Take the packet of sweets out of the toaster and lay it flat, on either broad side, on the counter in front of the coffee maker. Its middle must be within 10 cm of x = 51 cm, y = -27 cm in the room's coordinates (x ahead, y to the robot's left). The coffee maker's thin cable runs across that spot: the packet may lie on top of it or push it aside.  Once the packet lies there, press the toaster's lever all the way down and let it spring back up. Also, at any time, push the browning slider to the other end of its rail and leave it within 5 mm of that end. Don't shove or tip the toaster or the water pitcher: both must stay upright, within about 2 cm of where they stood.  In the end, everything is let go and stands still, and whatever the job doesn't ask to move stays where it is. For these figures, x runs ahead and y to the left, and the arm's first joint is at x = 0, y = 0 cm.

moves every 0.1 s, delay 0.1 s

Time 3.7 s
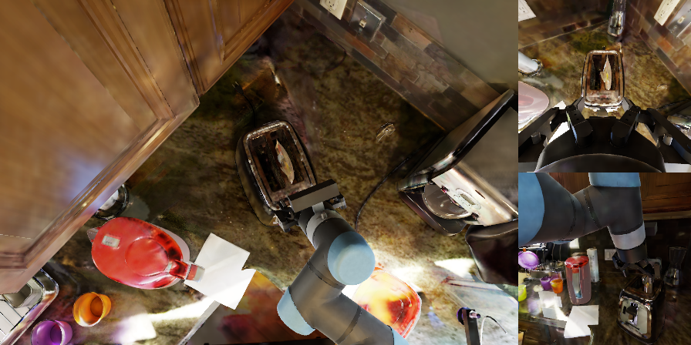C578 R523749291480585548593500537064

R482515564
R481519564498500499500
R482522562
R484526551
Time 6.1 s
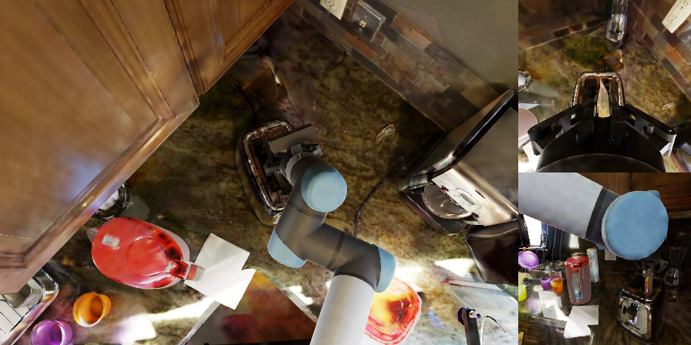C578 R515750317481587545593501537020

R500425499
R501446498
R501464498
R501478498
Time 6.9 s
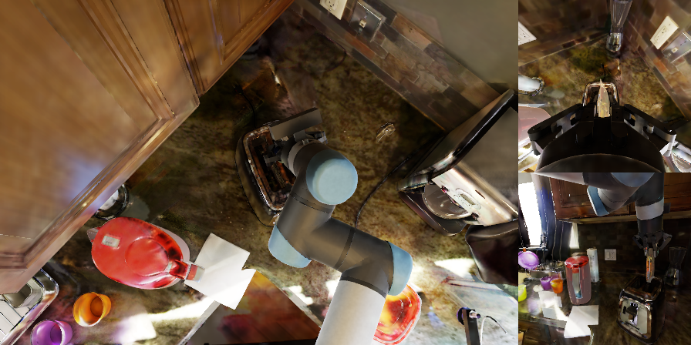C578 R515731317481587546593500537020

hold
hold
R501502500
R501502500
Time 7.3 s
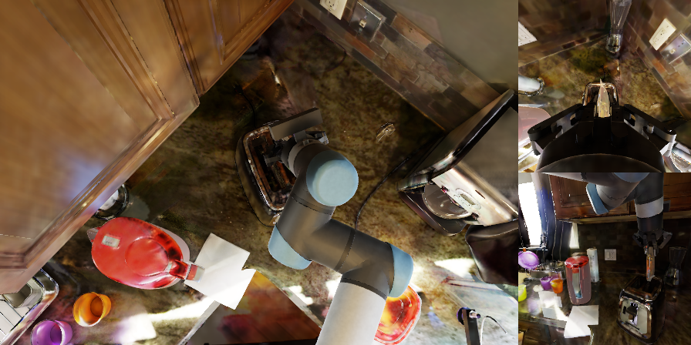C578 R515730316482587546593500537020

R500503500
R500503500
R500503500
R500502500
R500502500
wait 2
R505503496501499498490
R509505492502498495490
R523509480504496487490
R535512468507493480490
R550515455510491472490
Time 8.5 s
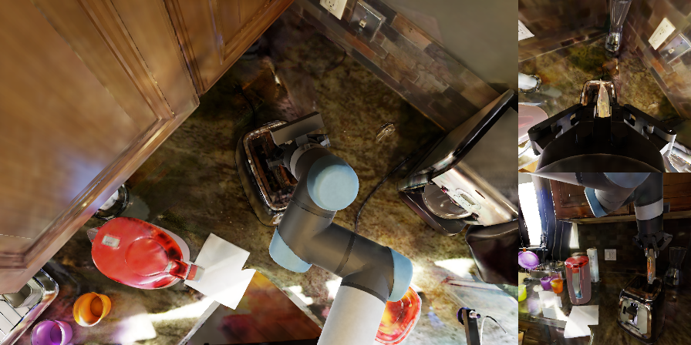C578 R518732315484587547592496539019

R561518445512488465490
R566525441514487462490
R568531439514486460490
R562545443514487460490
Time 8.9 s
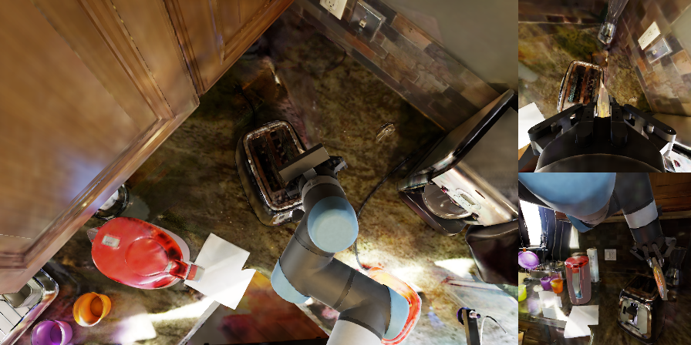C578 R531737303502584555584469545019

R555557448513487461490
R546572456512488463490
R539582461512489465490
R534590465512489466490
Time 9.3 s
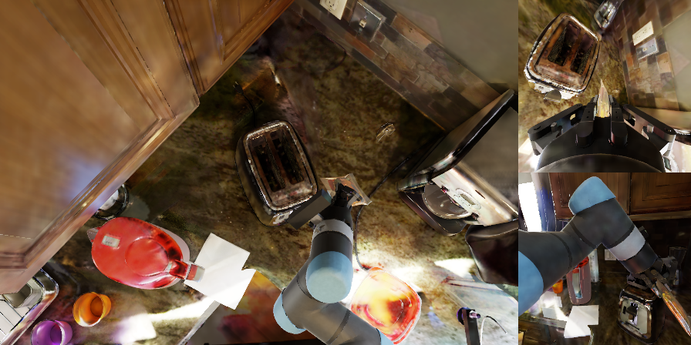C578 R545751291520573565564440548019

R531595467511489467490
R528594470511490468490
R526593471510490470490
R520584476508492475490
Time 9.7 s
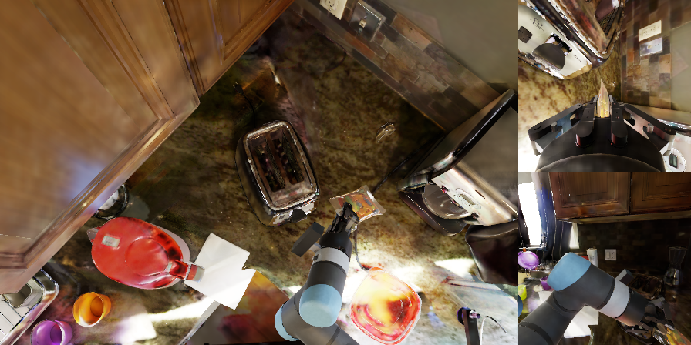C578 R554773284532560574541421546019

R516576480507493480490
R510561485505496486490
R505549490503497491490
R502535494502499495490
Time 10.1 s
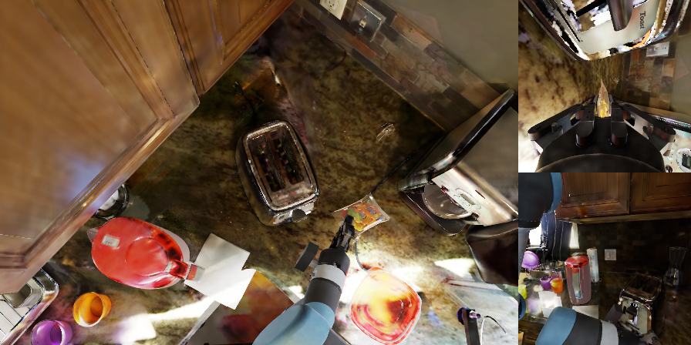C578 R558791280537549579523413543019

R501525497
R501515499
R501508500
R501504501
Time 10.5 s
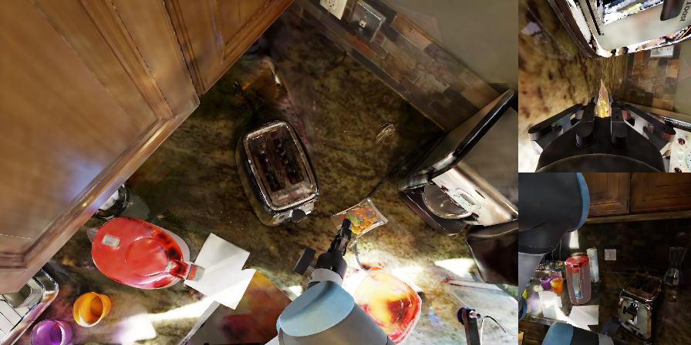C578 R558799278538547580520412542019

R501502501
hold
hold
R501500500500500500540
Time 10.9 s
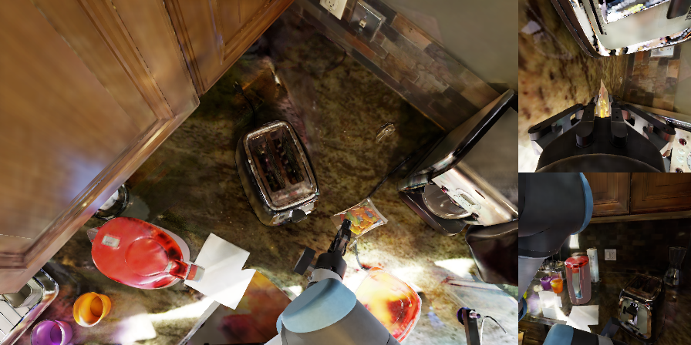C578 R558799278538547580520412542019

R500500500499500500540
R500500499499500500540
R500500499499500501540
R500499499500500500540
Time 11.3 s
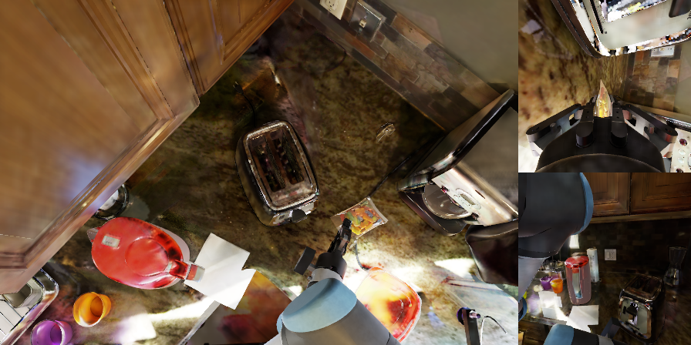C578 R559800278538547580520412542030

R499498500500500500540
R498497497500500500527
R496497494500500500519
R492496484500500500517
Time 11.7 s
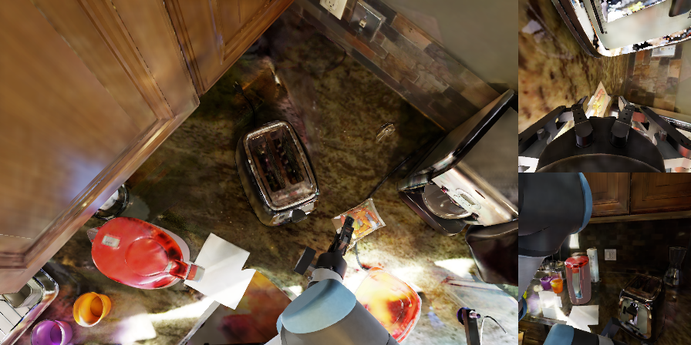C578 R558799278538547579520412543066

R488494475500500500507
R485489468
R483484464
R484481467
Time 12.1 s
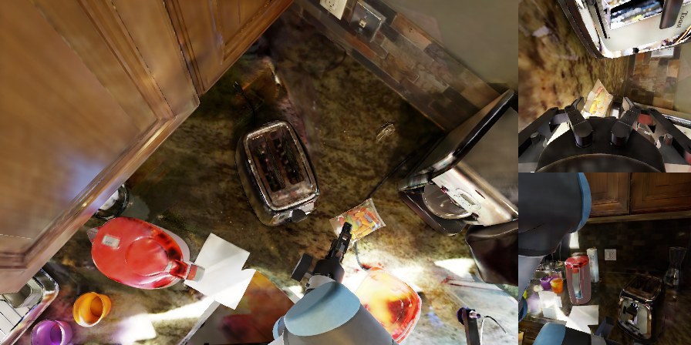C578 R556798273538548579521412543078

R486480472
R490485481
R494489488
R497494494
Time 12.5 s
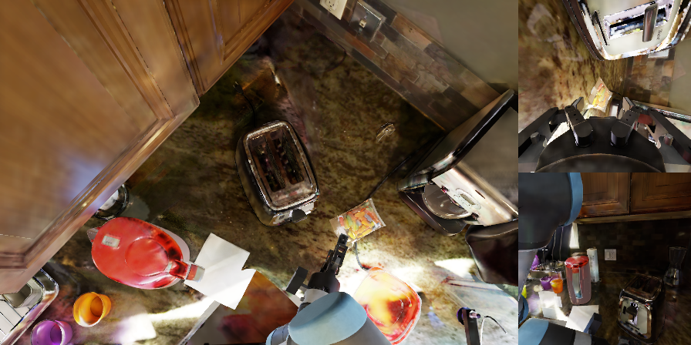C578 R552794266538548579521412543078

R499496497
R499498499
hold
hold
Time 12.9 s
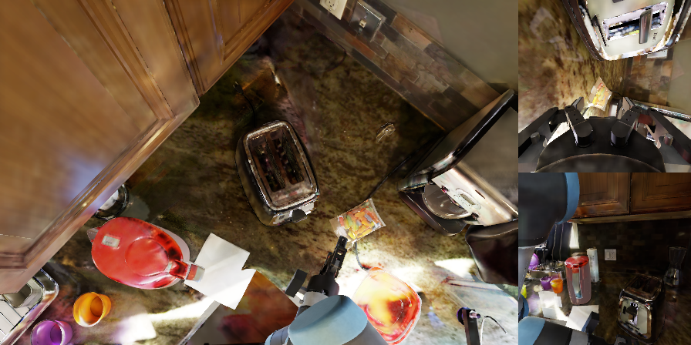C578 R552793265538548579521412543078

hold
hold
R497499501500500504460
R494499501499500507460
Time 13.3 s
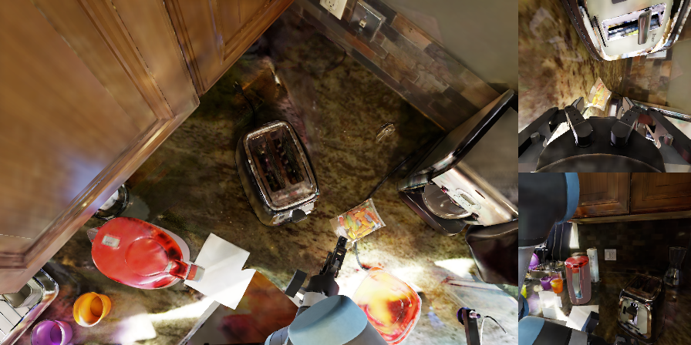C578 R552793265538547579520412543078

R484496503497500519460
R475493505496500529490
R465491507494500540460
R457489508493500548460
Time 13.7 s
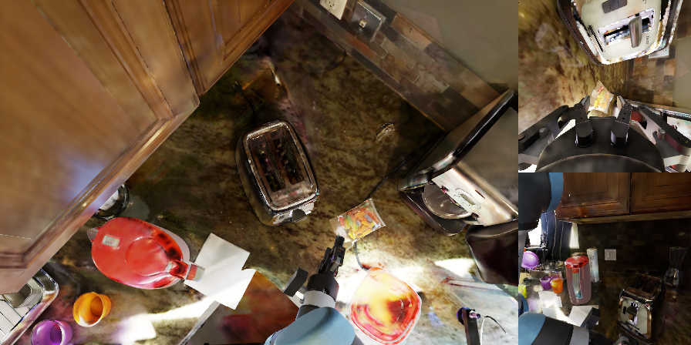C578 R549792266532553579531416544048

R451493508491500553460
R447496509491500557462
R446504509490500558468
R446510509490500559480
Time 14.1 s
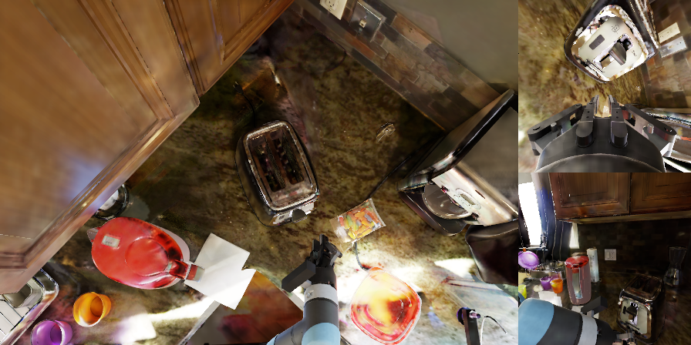C578 R537791268502567574566443550007

R449515509491501556493
R453517509491501553500
R462515508493501543500
R471512506494501534500
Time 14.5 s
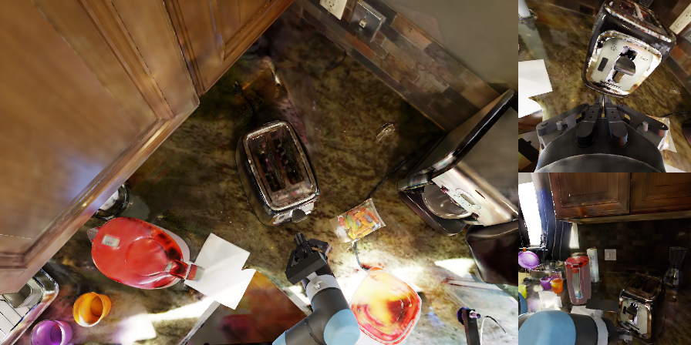C578 R526794270474567570582477552001

R482508504496500522499
R490505503498500514499
R495503502499500507499
R498502501499500504499
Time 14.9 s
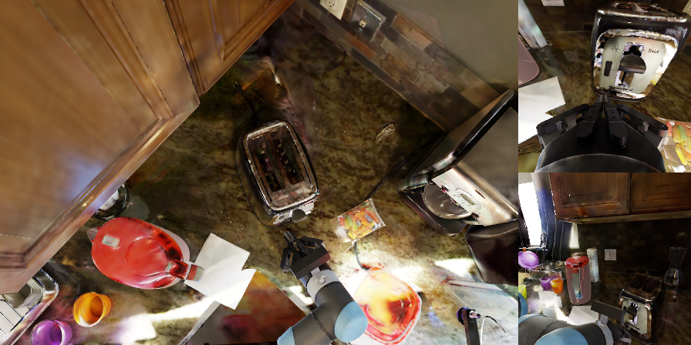C578 R520796271460562567585498553001

R499502501
hold
hold
hold
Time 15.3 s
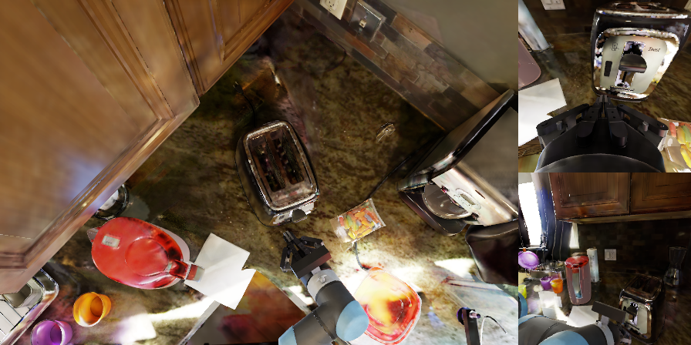C578 R520797271459561567585500553001

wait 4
R498501502
R495503505
R491506511
R487508516
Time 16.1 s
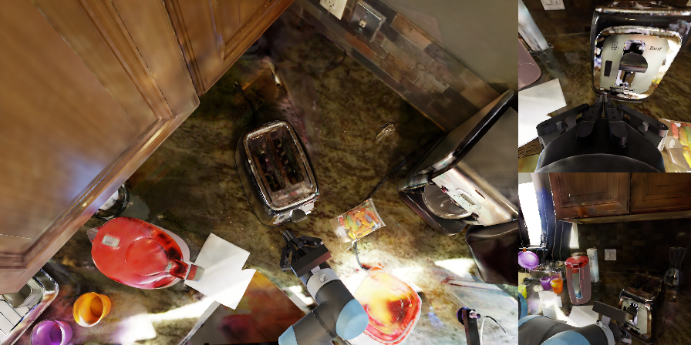C578 R519797272458561567585500553001

R488508517
R491507516
R500505513
R508503511
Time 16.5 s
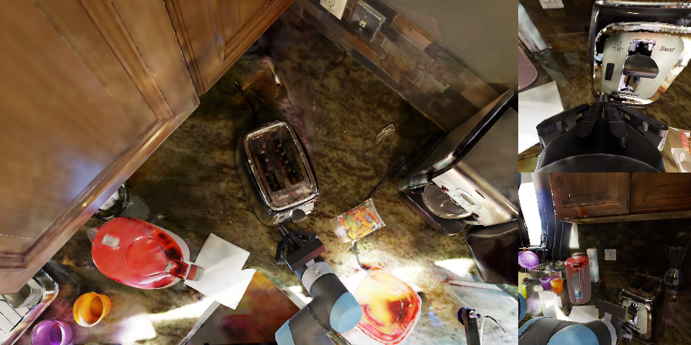C578 R517799276458562567585500553001

R515502510
R520501510
R524500510
R526500510
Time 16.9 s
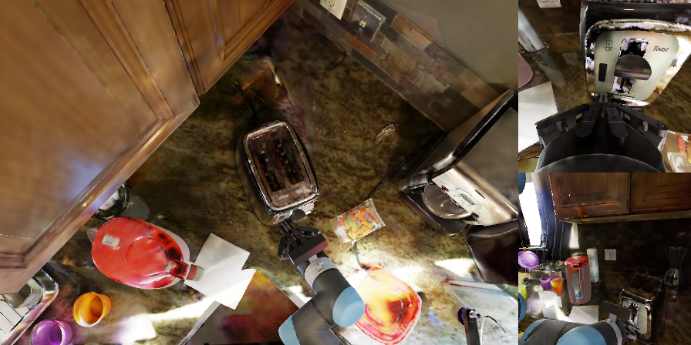C578 R519800278458562567585500553001

R525500510
R524500509
R519500507
R514500505
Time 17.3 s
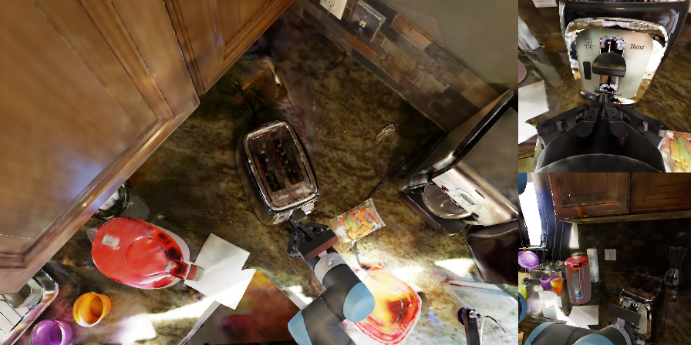C578 R525800281458562567585500553001

R509500503
R506500502
R503500501
R502500501
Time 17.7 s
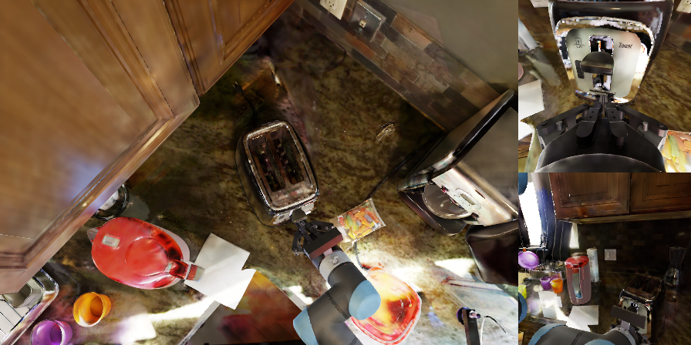C578 R527800281458562567585500553001

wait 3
R502499495500501500499
R503497490
R505488478
R507479468
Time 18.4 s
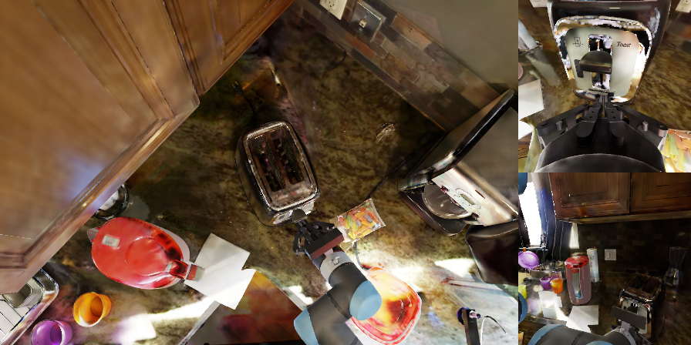C578 R528799280459562567585500552001

R507462467
R505448469
R503437478
R500429486
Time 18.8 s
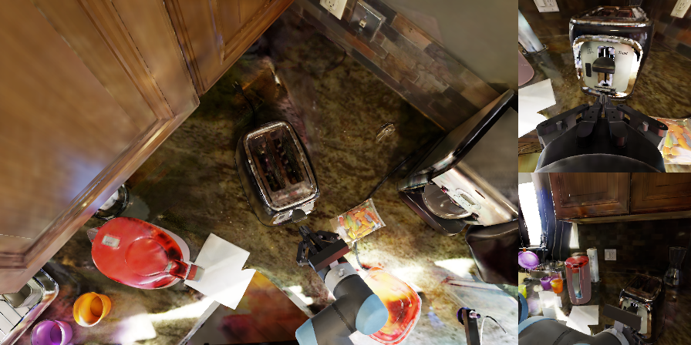C578 R530792274459562567585501552001

R497432499
R494437509
R491455521
R488471529
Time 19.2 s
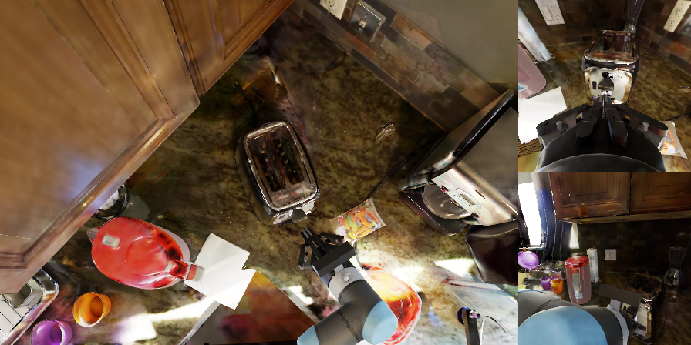C578 R529777273459562567585501552001

R489485529
R490495526
R493499518
R496501511
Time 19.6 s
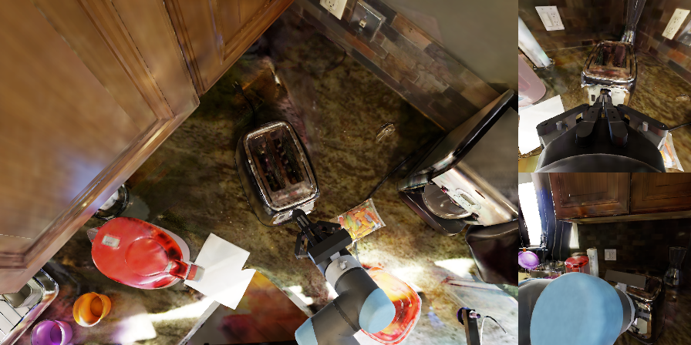C578 R527772279459562567585501552001

R498501506
R500500503
hold
hold
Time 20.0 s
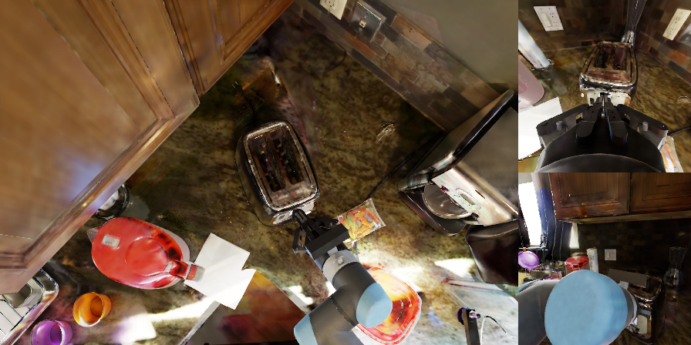C578 R526772281459562567585501552001

hold
R500505500
R500510500
R500521500
R499531500
R499539499
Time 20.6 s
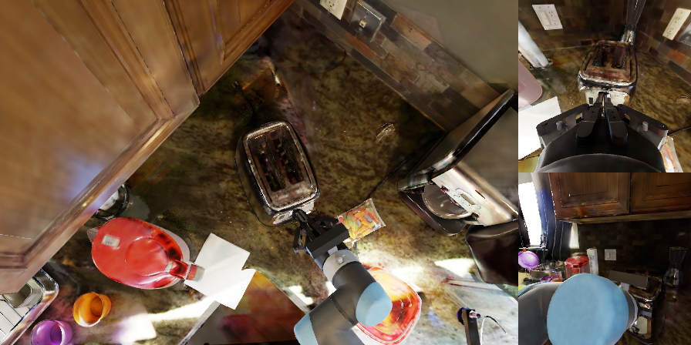C578 R526774282459562567585500552001

R499543499
R498540498
R498535498
R498526498
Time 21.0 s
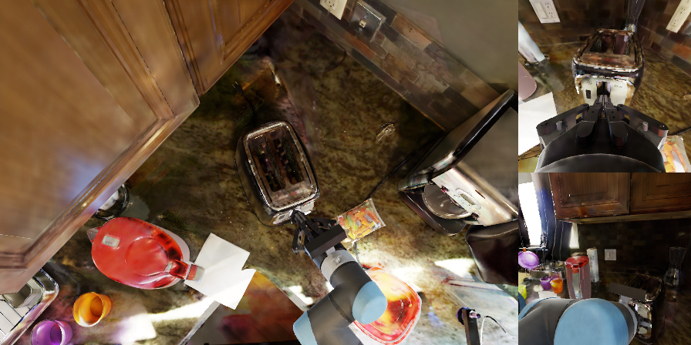C578 R526783282459562567585500552001

R498519498
R498512498
R498508498
R498505498
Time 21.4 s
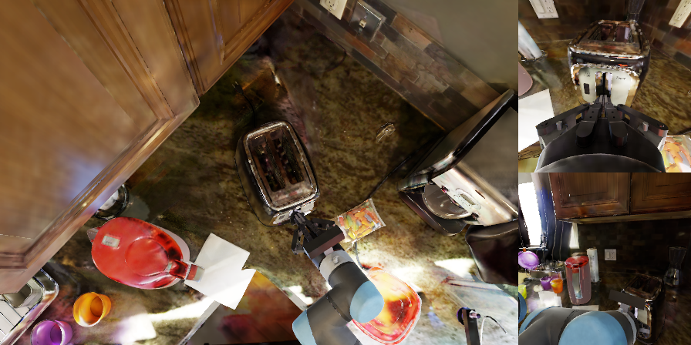C578 R526787282459562567585499552001

R498504498
R498503498
R498502498
R499502499
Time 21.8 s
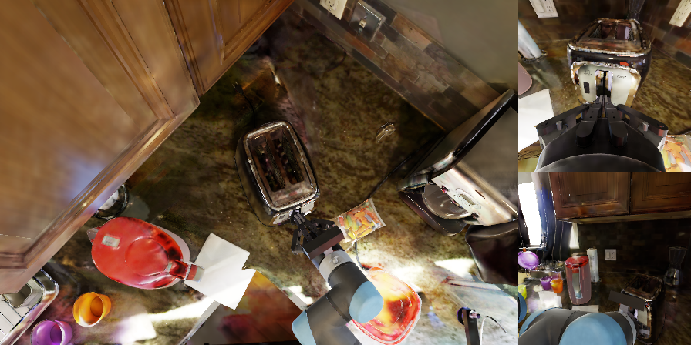C578 R526788282459562567585499552001

R499502499
R499502499
R499502499
R499502499
R499502499
R499502499
R499502499
R499502499
R499496499
R499491499
R499477499
R499464499
R501453495500501500540
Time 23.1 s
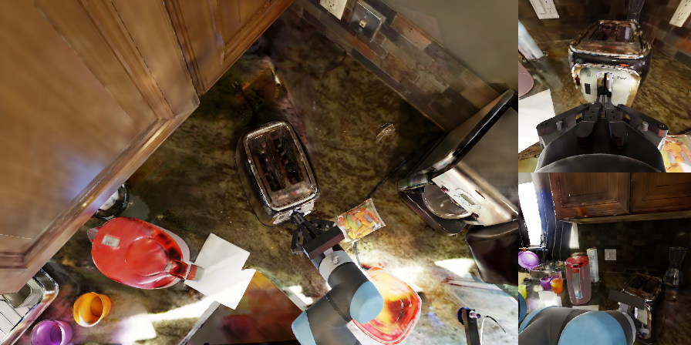C578 R526785281459562567585500552001

R503447490500501500540
R502452475500501500540
R501458461501500500540
R499470458501500499540
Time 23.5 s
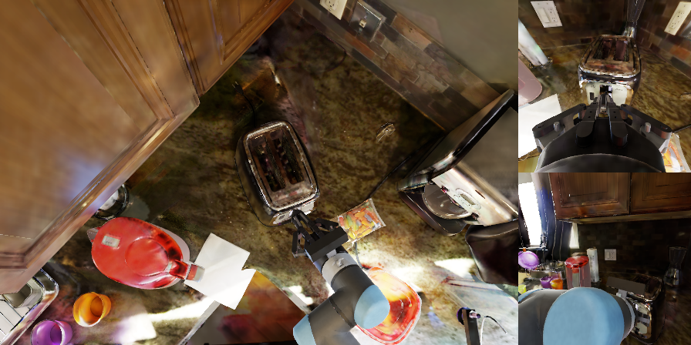C578 R526776279459562567586501551017

R496480458501500499540
R496488469501500499540
R497493480500500500540
R498496489500500500538
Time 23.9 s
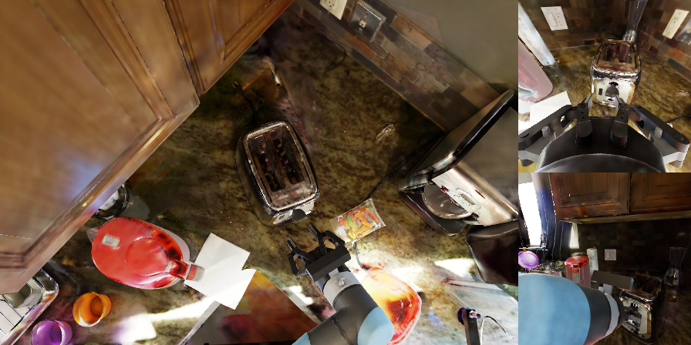C578 R526770269459562567586500552053

R499497495500500500527
R500497498501500500513
R500498499501500500505
R500498499
